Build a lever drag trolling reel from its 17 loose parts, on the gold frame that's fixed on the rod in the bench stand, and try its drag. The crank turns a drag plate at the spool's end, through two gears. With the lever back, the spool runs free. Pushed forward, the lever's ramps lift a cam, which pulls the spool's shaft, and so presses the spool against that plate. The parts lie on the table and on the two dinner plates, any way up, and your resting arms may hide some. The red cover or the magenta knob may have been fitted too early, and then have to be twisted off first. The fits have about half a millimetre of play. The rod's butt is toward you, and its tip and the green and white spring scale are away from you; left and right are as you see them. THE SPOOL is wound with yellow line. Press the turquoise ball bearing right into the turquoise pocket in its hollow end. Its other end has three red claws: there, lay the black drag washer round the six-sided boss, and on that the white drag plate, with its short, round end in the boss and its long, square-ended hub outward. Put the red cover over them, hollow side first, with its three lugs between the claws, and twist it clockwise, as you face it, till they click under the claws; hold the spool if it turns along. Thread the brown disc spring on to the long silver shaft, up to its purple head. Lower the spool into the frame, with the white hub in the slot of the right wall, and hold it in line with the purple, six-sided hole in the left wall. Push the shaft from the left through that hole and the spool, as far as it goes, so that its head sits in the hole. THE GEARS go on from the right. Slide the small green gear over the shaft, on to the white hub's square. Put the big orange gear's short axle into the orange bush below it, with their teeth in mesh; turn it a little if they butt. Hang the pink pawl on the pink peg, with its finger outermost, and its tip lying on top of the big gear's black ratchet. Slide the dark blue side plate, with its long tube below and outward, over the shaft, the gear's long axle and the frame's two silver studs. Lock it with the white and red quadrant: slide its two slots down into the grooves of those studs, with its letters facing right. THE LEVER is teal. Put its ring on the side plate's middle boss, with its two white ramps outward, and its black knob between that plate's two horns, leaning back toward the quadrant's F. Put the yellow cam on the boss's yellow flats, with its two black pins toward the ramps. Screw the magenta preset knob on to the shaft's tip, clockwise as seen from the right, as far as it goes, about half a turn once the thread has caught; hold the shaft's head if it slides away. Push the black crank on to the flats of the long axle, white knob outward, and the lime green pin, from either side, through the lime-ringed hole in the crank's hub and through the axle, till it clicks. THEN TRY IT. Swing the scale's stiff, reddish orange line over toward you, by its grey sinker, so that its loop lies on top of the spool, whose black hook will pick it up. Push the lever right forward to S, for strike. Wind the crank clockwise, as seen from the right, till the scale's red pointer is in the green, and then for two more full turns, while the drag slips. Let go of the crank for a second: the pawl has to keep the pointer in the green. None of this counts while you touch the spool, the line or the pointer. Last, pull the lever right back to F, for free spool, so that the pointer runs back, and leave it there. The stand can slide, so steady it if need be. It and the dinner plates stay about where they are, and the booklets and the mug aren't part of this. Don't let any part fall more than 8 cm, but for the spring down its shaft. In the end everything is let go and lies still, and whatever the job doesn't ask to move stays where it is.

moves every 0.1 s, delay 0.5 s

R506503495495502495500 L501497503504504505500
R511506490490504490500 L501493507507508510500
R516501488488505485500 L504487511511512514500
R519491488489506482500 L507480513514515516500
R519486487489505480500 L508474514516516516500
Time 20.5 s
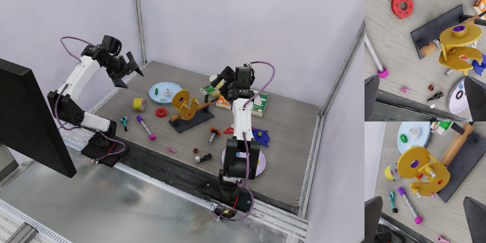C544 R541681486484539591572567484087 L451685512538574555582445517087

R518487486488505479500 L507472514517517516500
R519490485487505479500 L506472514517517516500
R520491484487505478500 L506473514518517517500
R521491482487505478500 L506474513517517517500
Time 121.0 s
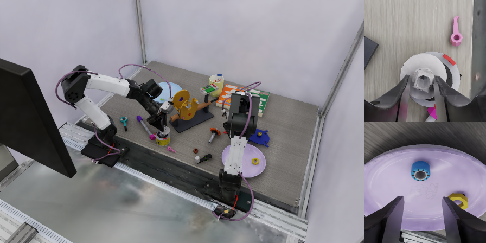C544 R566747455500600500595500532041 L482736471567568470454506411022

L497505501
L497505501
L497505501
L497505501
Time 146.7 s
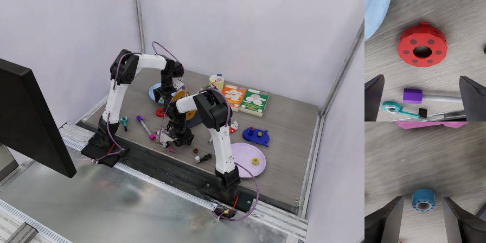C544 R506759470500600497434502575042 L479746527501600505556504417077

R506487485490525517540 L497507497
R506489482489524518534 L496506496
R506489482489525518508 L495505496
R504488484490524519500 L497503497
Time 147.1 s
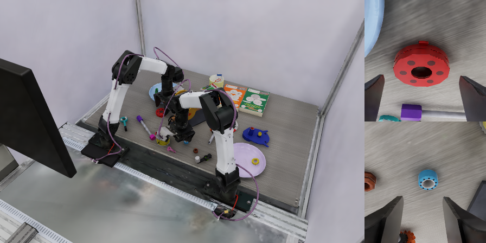C544 R506748469489599497443496582042 L479754526499600504556504417077

R503487486491524519500 L498501499
R502486489491524520500
R501486491491525520500
R501486492492524521500
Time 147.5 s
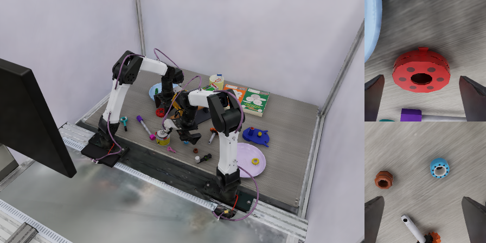C544 R509746465475597494462496593086 L478755526499600504556504417077

R501486492492524521500
R501485492492524521500
R500484494492524521500
R500484495493523521500
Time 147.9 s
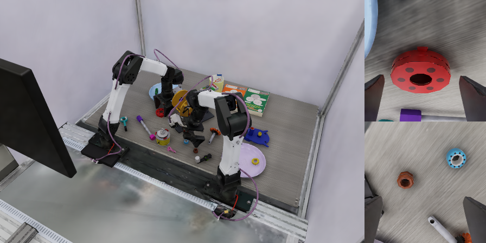C544 R512743461461592495484499599086 L478756525499600504556503417077

R500484495493523522500
R501484496493523522500
R501483497493523522500
R502483498493522522500
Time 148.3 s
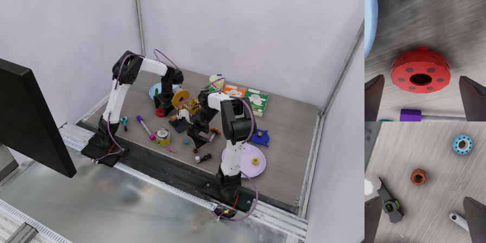C544 R515740459447585500507504600086 L478756525499600504556503417077

R502483498493522522500
R503483498493522522500
R503482498493522522500
R503481499494522522500
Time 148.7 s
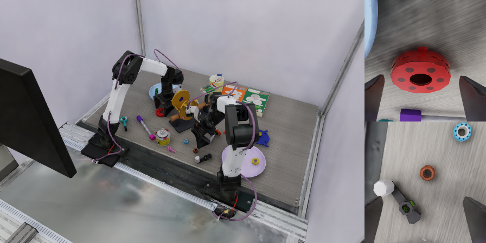C544 R518737457436576509528512595086 L478756525499600504556503417077

R504481500494522522500
R504481501494522522500
R505481501494521522500
R506481502495521523500
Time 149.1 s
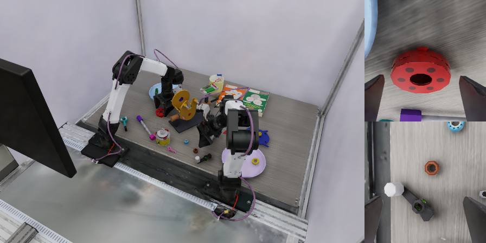C544 R521735456429567520546524586086 L478756525499600504556503417077

R507481502495521523500
R507481502495521522500
R507480503495521522500
R508480503496521522500
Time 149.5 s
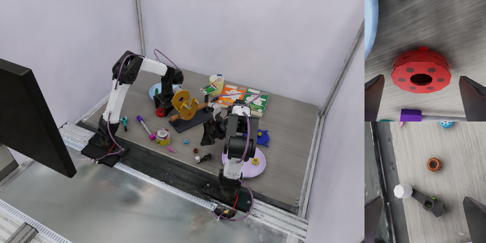C544 R525732455426558533560536572086 L478756525499600504556503417077

R509480504496521522500
R510480504496521522500
R511479505496521522500
R512479505496521522500
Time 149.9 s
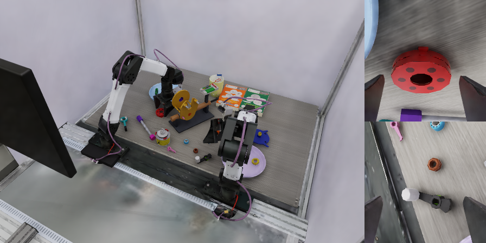C544 R529729455427549547568550554086 L478756525499600504556503417077

R513480505496520522500
R508483505498514518500
R507484504499512516500
R506485504500511514500
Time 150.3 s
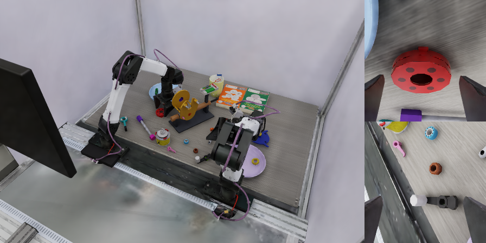C544 R534726456432542561570562535086 L478756525499600504556503417077

R508485503501511513500
R509485504501511512500
R509486504501510512500
R508486504500510512500
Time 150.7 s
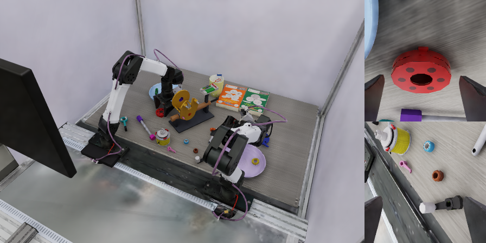C544 R538724457440537571566573518086 L478756525499600504556503417077

R507487503501509511500
R504488503502505509500
R502489503503502507500
R500490503503500505500
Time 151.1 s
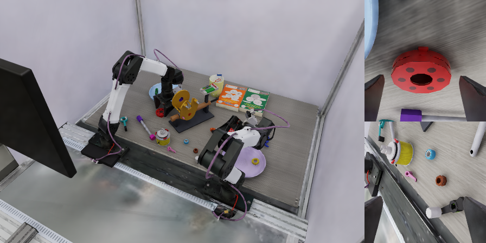C544 R541722458446534577562578509086 L478756525499600504556503417077

R500491502503499504500
R500492502503499504500
R500492502503499504500
R500493502503499503500
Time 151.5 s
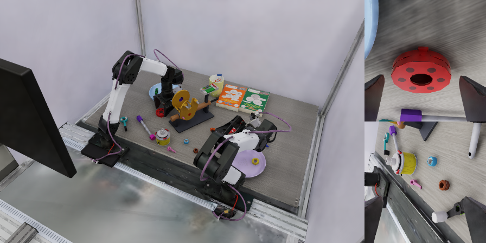C544 R543721458451532581557582502086 L478756525499600504556503417077

R500494502
R500496501
R501498501
hold
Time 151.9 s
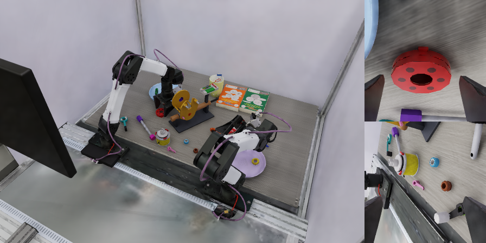C544 R543720458450531581556583503086 L478756525499600504556503417077

hold
L500500500500500500460
L500500500500500500460
L500500500500500500460
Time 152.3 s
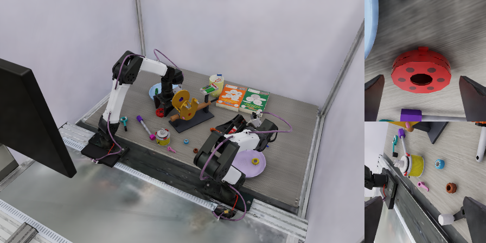C544 R543719458449528582554584505086 L478756525499600504556503417077

L500500500500500500460
L500500500500500500460
L500500500500500500460
hold
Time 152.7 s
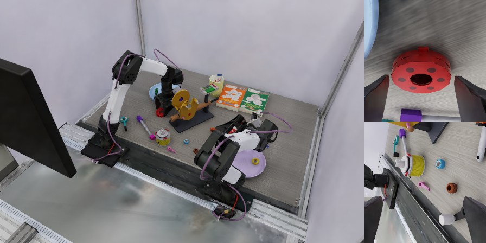C544 R543719458449528581553584505086 L478756526499600504556504417060

hold
hold
hold
hold
